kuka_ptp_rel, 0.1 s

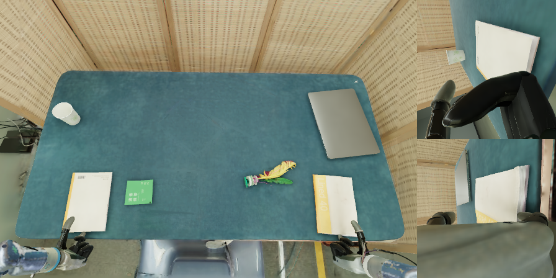R joints 47 -55 -39 -95 -105 26 231, 223 -472 60, 86 -30 -41, -43 1 -90, 89, tips -14 74 132, -27 153 144, -33 74 91, -46 79 77, -59 77 63. L joints -52 -55 26 -109 17 0 -138, 208 407 63, 88 25 -41, -42 -3 -91, 90, tips 8 82 126, 15 162 132, 34 86 85, 42 90 61, 55 91 48. Camera 222 -6 854, 36 0 -93, 3 -100 1

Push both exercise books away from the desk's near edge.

R: PTP_REL {A1 -1.18, A2 1.12, A3 0.42, A4 -1.49, A5 1.03, A6 -0.10, A7 -3.10}
R: GRIP(95.9)
L: PTP_REL {A1 0.67, A2 0.80, A3 0.18, A4 -1.54, A5 0.43, A6 1.18, A7 0.58}
L: GRIP(96.0)
